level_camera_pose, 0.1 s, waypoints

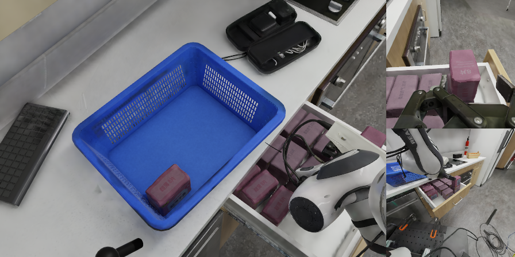R 380 809 382, 62 52 59, 71 -4 -71, 75. Camera 851, -4 87 50, 100 4 0
R595702345562552559571496429075

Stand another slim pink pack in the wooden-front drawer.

R596709347559540570577499436074
